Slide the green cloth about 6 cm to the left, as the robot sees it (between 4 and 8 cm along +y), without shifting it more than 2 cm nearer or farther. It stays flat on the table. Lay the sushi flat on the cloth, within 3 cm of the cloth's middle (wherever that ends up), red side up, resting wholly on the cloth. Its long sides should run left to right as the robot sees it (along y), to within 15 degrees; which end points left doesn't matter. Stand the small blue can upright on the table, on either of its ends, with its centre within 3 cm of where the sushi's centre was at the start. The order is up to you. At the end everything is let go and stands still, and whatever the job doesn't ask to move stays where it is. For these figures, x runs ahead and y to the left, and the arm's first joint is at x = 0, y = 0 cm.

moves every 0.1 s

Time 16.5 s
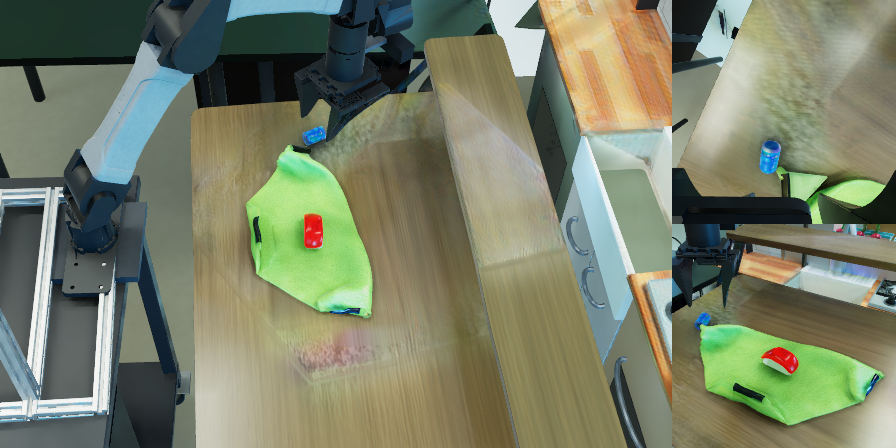C552 R496777512492600500561504421060

R502499511496509501500
R502499511496509501500
R503499511496509501500
R503499509497507500500
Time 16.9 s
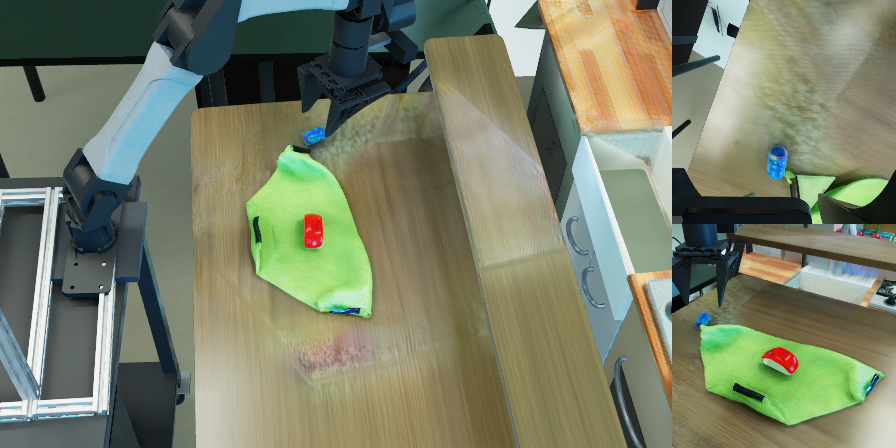C552 R496777514490599496556502417060

R502498506498505499500
R502497503499504499500
R502496502499503499500
R502496502500503499500
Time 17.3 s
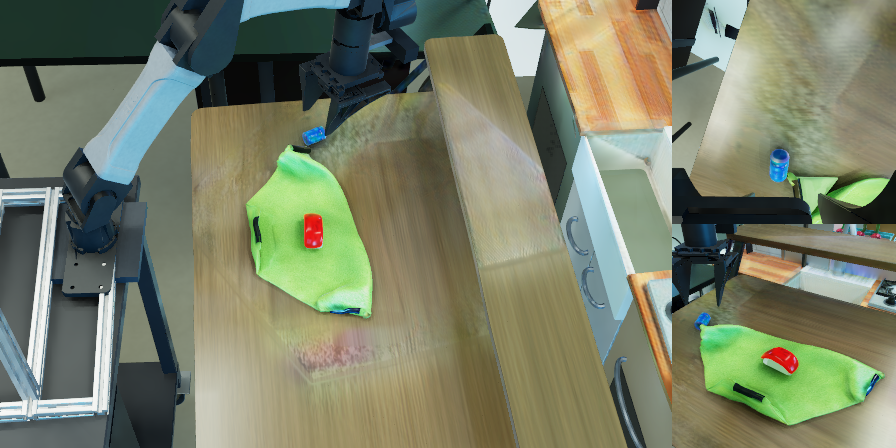C552 R497777515490599495554501416060

R502497502
R501498501
hold
hold
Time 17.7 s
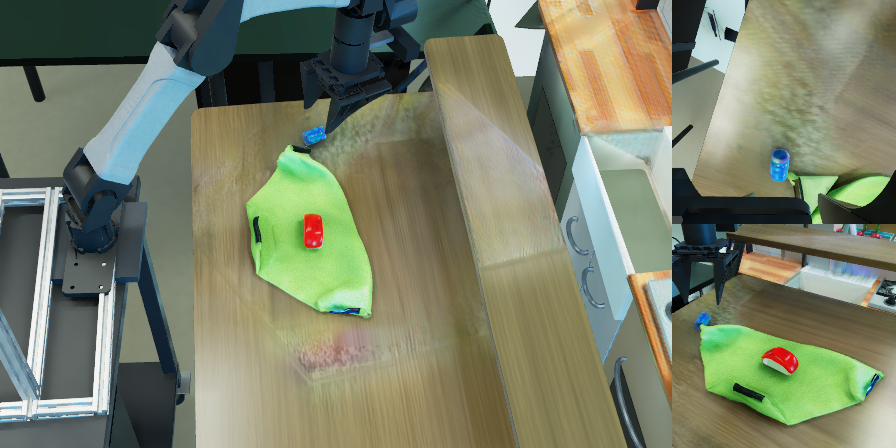C552 R497777516490599495553501415060

hold
R500509502500502500493
R500516503500503500493
R498521504499504501494
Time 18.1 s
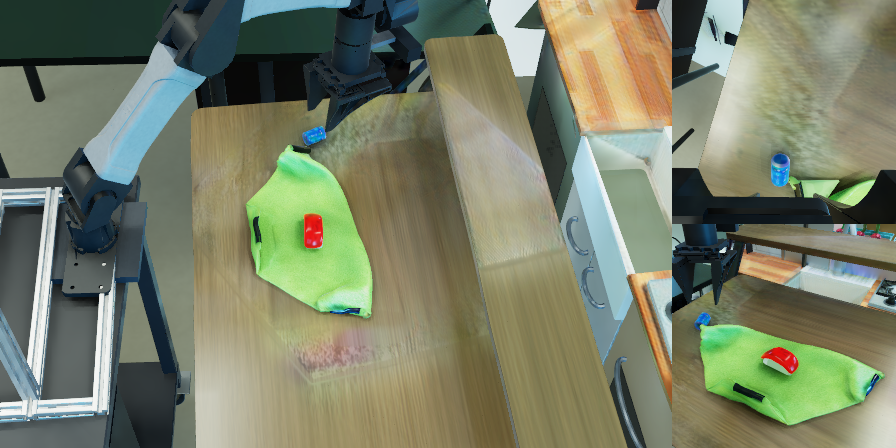C552 R498778517492600496551501414051

R495523502499504502500
R492522500498503503500
R492519499498502503500
R493517499499501503500
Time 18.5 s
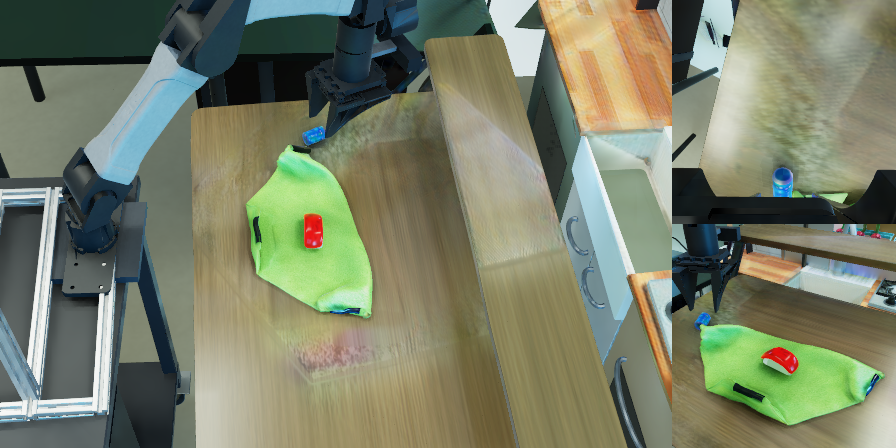C552 R498783517491600496548500412049

R493516499
R493516498
R493517498
R493515498
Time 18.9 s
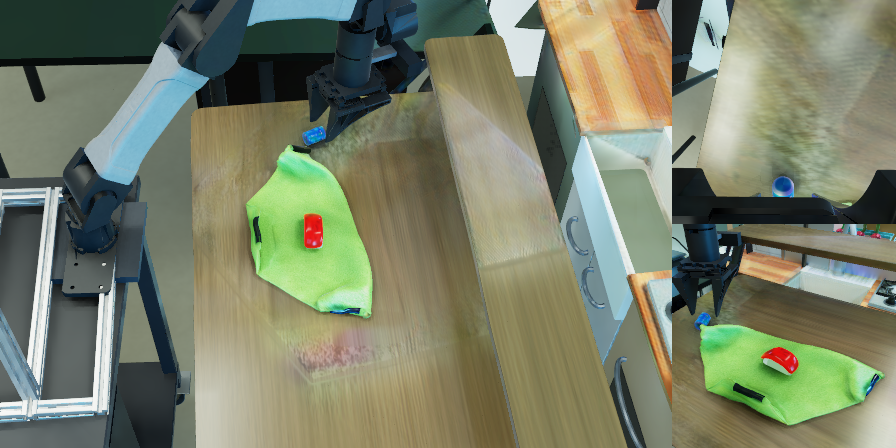C552 R498785518492600496548500412049

R493512497
R493509498
R493508498
R493508498
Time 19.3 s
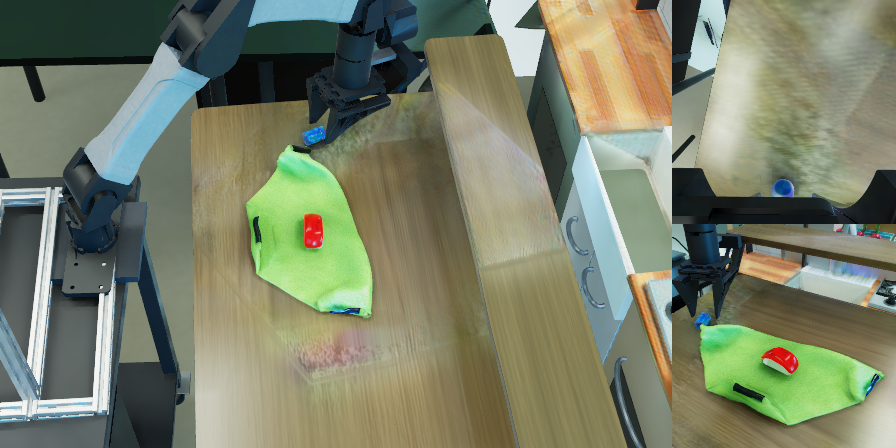C552 R498786517491599495548500412049

R493508498
R495505499
R498503500
hold
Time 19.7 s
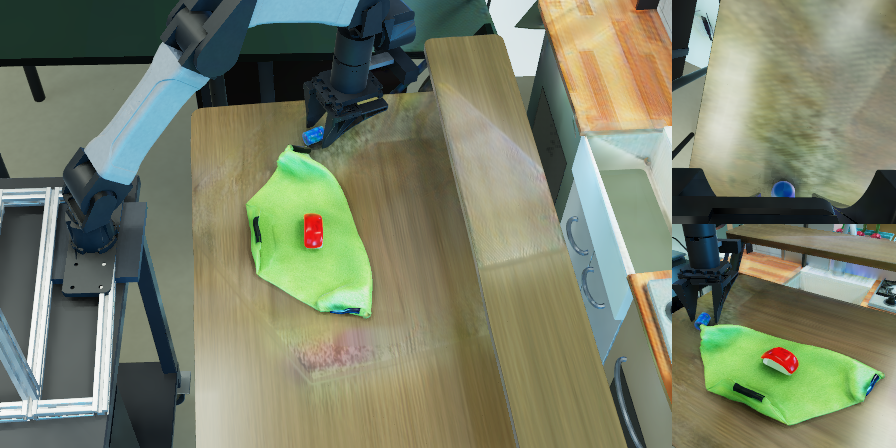C552 R496788517490599495548500412049

hold
hold
hold
R499500500500500500493
R500500500500500500493
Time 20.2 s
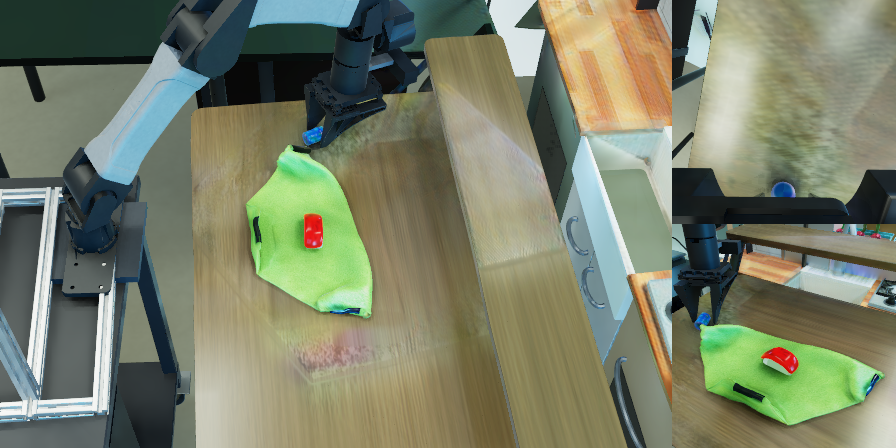C552 R496788517489599494548500412041

R499500500500500500487
R500499500500500500487
R500499500500500500487
R500499500500500500487
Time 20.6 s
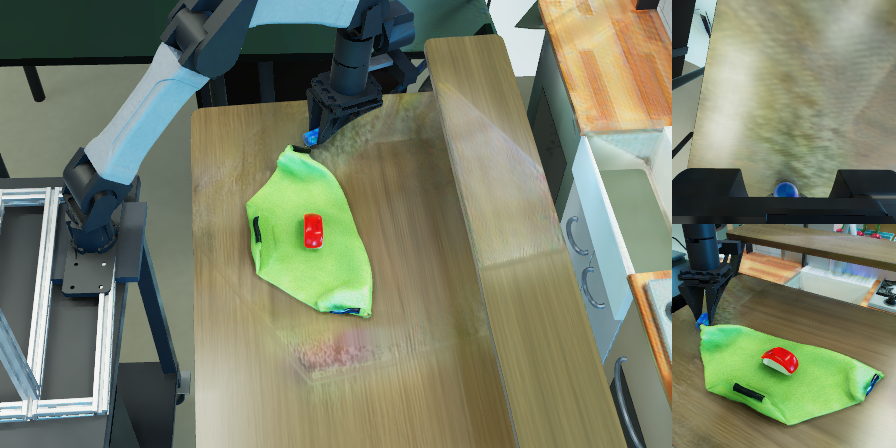C552 R496788517489599494548500412021

R500499500500500500493
R500499500500500500489
R500499500500500500493
R500499500500500500493
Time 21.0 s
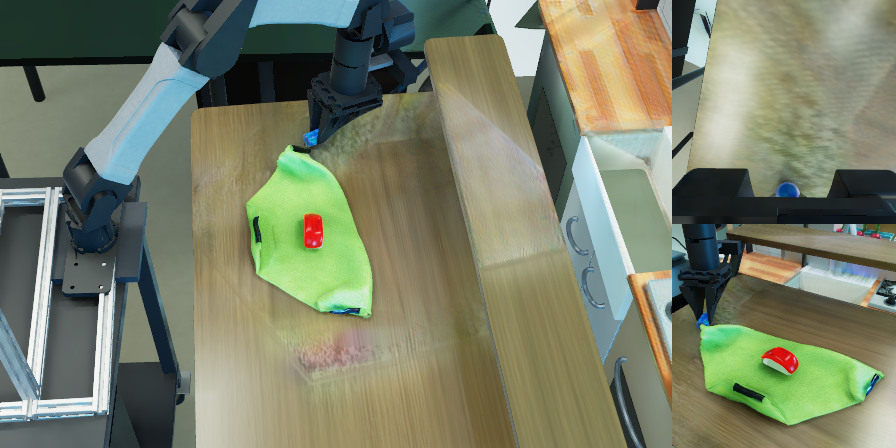C552 R496788517489599494548500412018

R500499500500500500493
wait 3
R502482498498505494490
R504464496496510488490
R506453491494514482490
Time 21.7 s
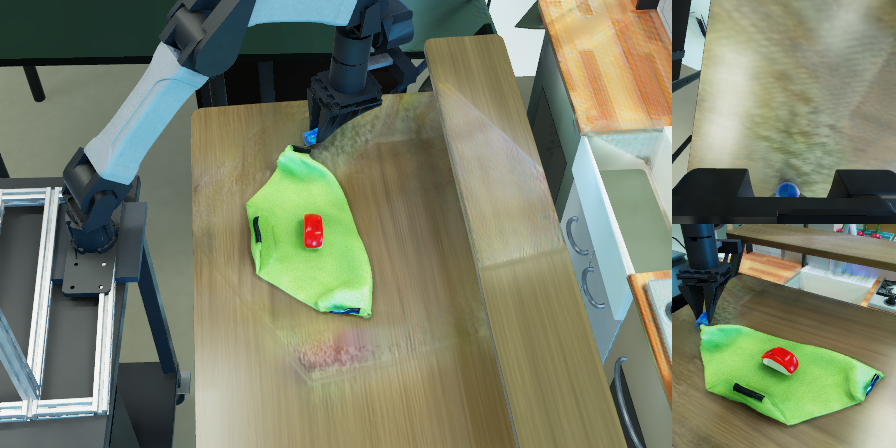C552 R496786517492599492544497410018

R509444485493517478490
R512450477492518476490
R513463470491519477490
R514478462490519478490
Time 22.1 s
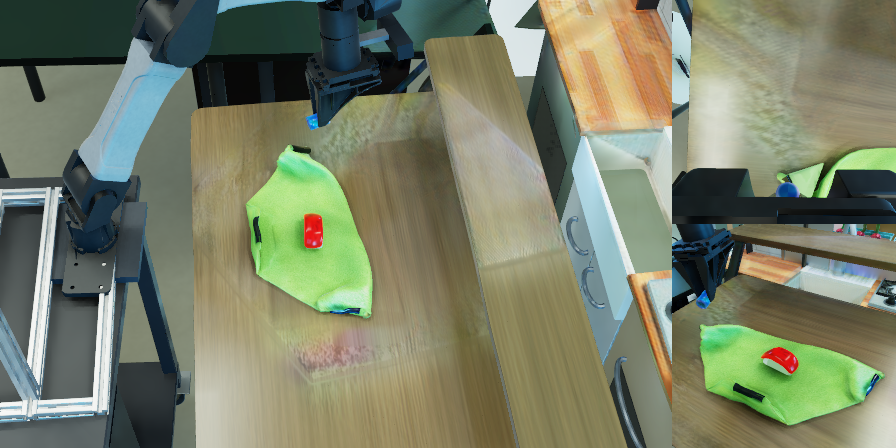C552 R498774512510598485528482406018

R517485459490519478490
R517486453490519478490
R519485450491520477490
R518484451491519476490
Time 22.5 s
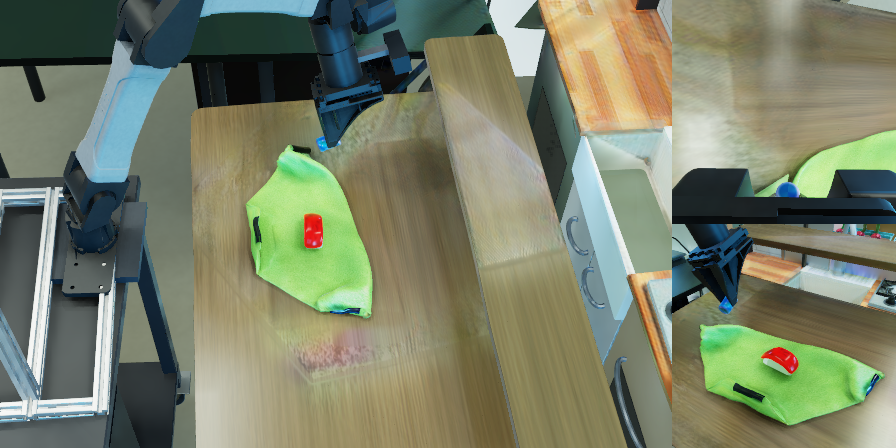C552 R503775500526593473507470405018

R517484451491519477490
R515484452490519477490
R515484452490519477490
R515484453490519477490
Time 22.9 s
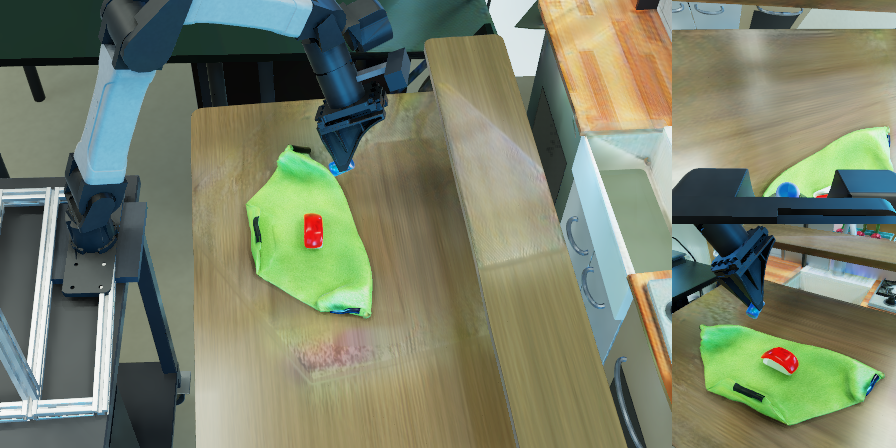C552 R508775488539583460485463408018

R514484453490519478490
R513483452491519478490
R512483453491519478490
R511483453490519477490
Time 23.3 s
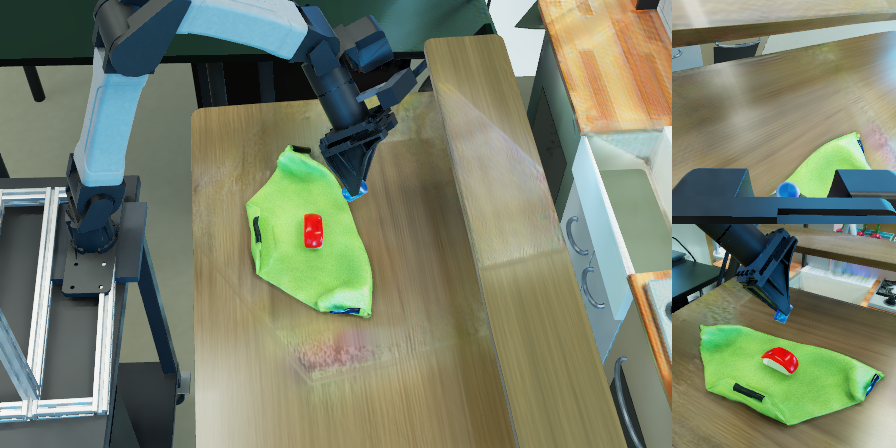C552 R512776476546571446462461416018

R511483454490519477490
R509483454490519478490
R508482454490520478490
R508482455490520478490
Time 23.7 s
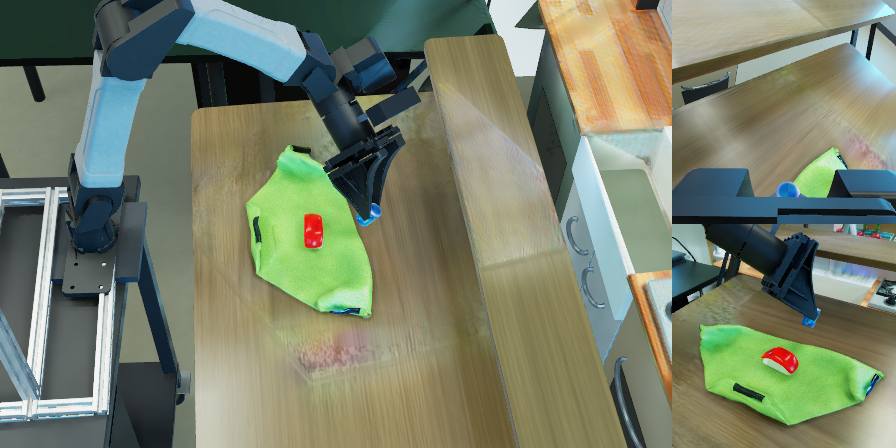C552 R517775465549555433440465428018

R507483455490520479490
R506486455490519480490
R504490455490519481490
R502495456489519483490
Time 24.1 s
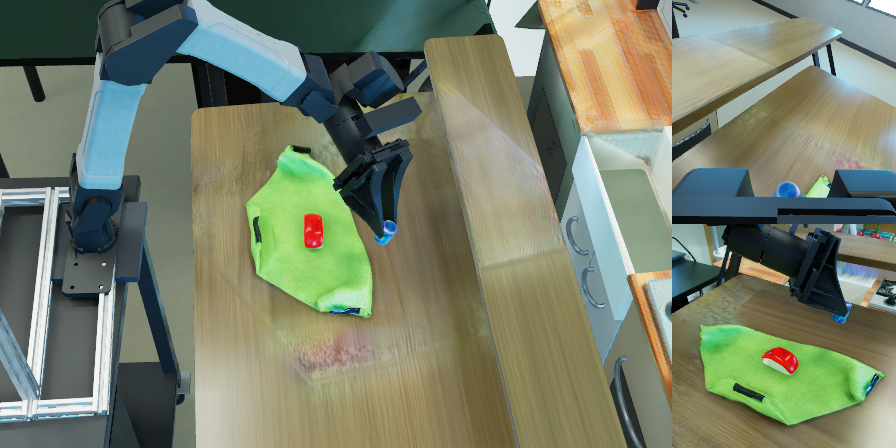C552 R522771454548537421422478442018

R501501457489520485490
R500509458489520486490
R500513459490520485490
R495510470492515492490
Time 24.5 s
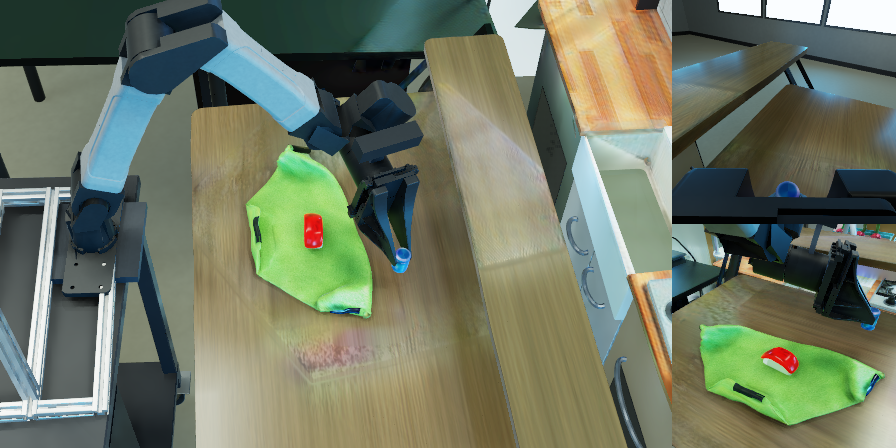C552 R526774443539522411410491458018

R493514477493512496490
R497514482494510494490
R497517483495509495490
R494518483495509499490
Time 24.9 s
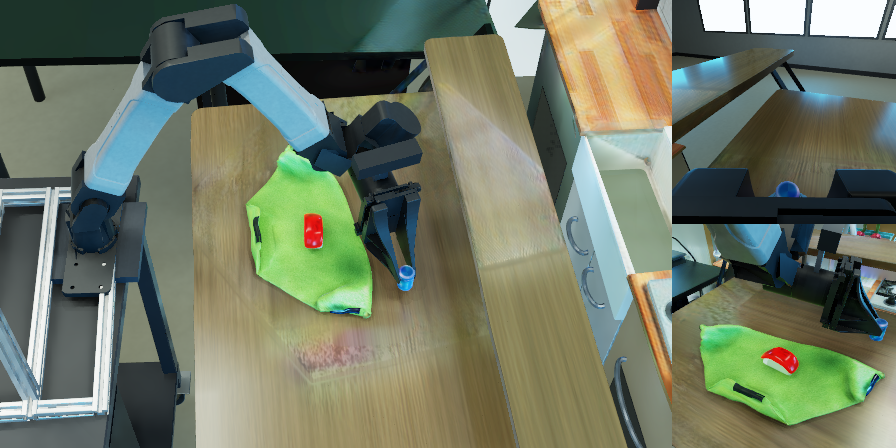C552 R528779440534515407406498465018

R493514484496508500490
R495509487496507499490
R497503489497506498490
R497503490498505499490
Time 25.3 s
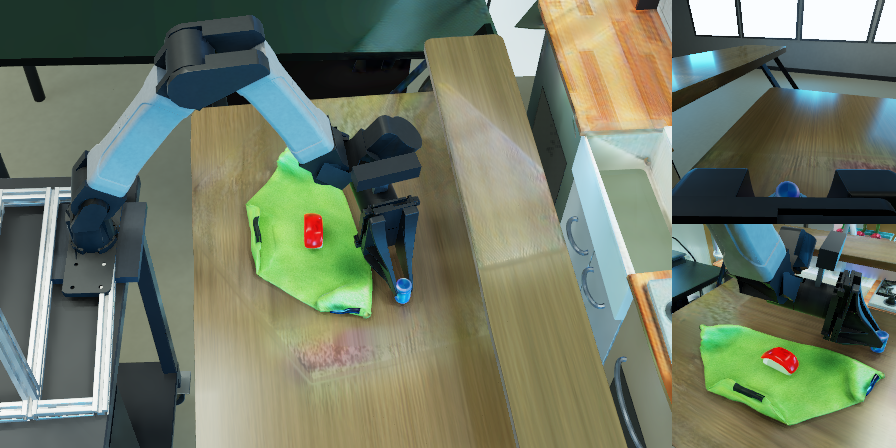C552 R527784438530513406405498469018

R498504490498504499490
R499505491498503499490
R497506491498503500490
R494505491498503503490
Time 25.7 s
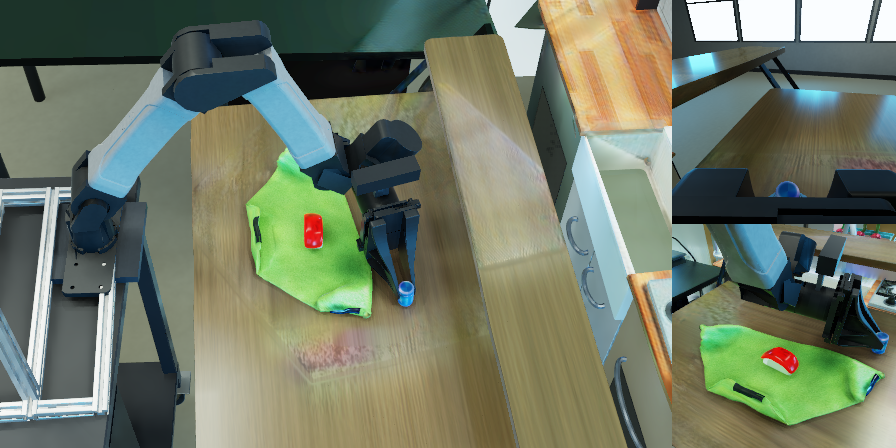C552 R528785438530511405405501470018

R494504492499503503490
R494504492499503503490
R495503492499503503490
R497504493
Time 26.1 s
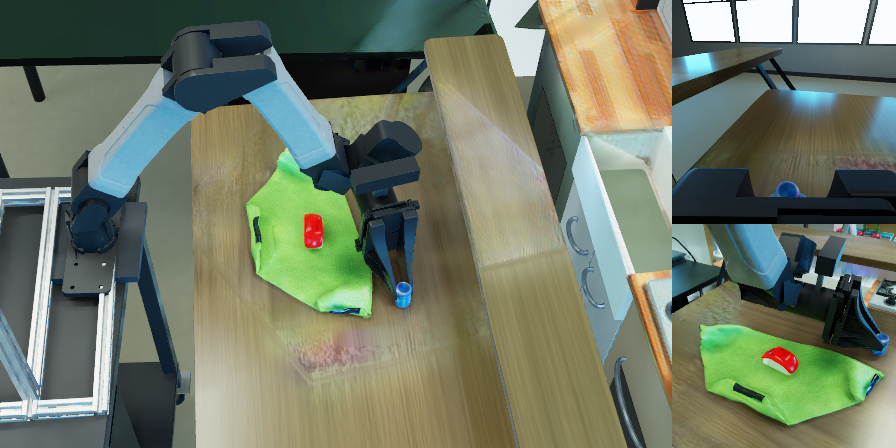C552 R527785438529511405404500471018

R498504493
R499503494
R499503495
R500503497
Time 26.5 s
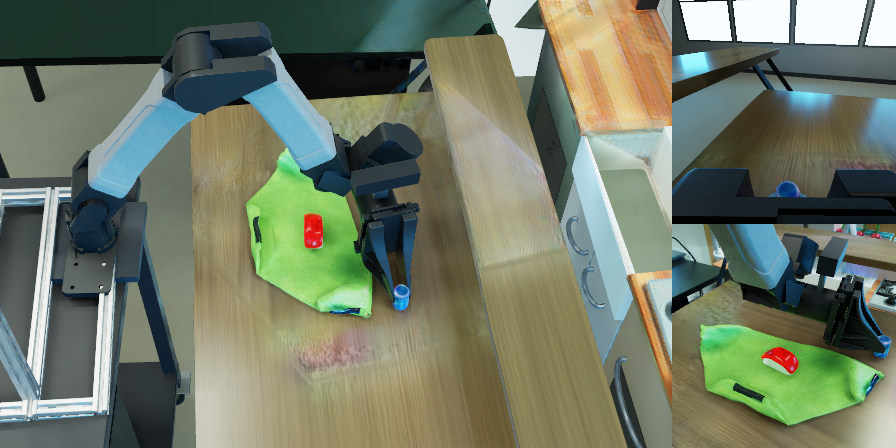C552 R526785436527510404404498473018

R501503498
R501503499
R501503500
R501503500
R501503500
R501503500
R500503500
R500503501
R500503501
R500502501
R500502501
R500502501
R500502501
R500502501
R500502501
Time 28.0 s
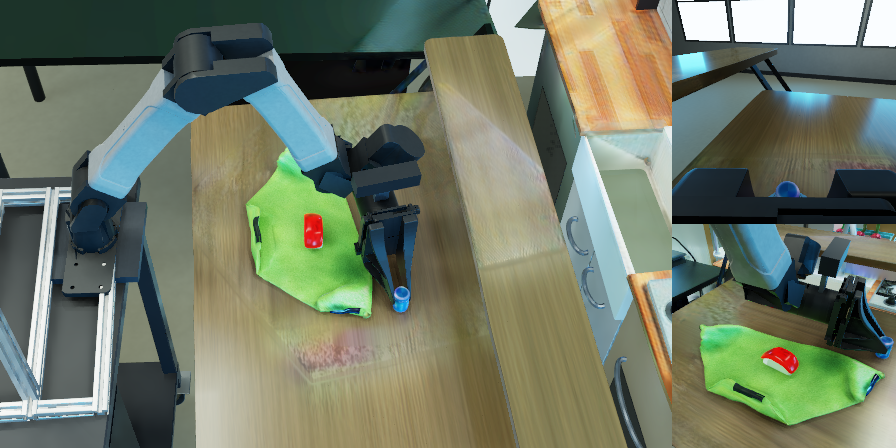C552 R527785436526510404404498474018

R500502501500499500540
R500502501500499500540
R499500500500499500534
R499489499499501498513
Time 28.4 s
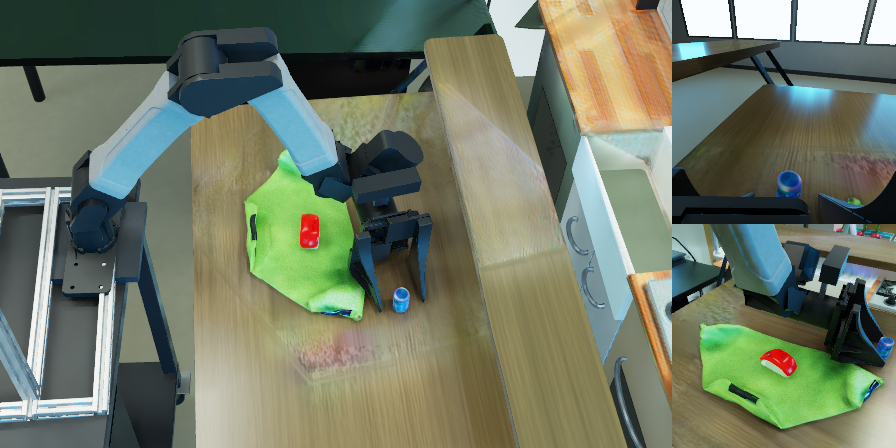C552 R527788436527512405404497472061

R500490500
R500490500
R500490500
R500491500
